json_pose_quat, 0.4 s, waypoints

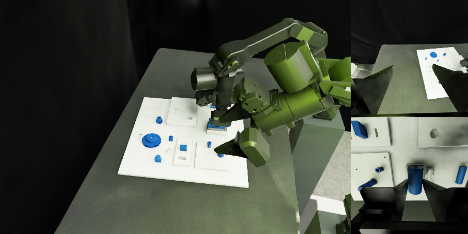R 370 -57 54, 4 0 -100, 10 -100 1, 29. L 348 254 287, 78 1 -63, 2 -100 1, 86. Camera 346 694 693, 17 -74 -65, -97 -23 0
{"right": {"position": [0.370, -0.057, 0.054], "rotation": [0.002, 0.999, 0.048, 0.020], "gripper": 0.029}, "left": {"position": [0.348, 0.254, 0.287], "rotation": [0.002, -0.902, -0.010, -0.431], "gripper": 0.086}}

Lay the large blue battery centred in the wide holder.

{"right": {"position": [0.370, -0.057, 0.047], "rotation": [0.000, 0.998, 0.051, 0.021], "gripper": 0.023}, "left": {"position": [0.348, 0.254, 0.288]}}
